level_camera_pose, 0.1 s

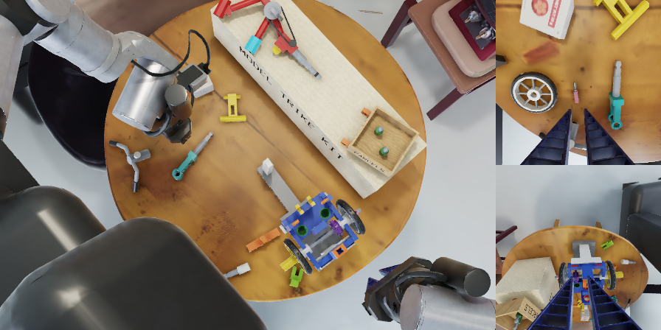R 219 1093 -16, -9 99 12, -81 -1 -59, 21. L -157 1249 277, 3 100 2, 74 -1 -67, 19. Camera 1312, 0 99 16, 100 0 0
R555773246491599512419499441021 L461812319503600502574499433019

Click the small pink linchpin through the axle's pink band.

L461813320502600503576500435019
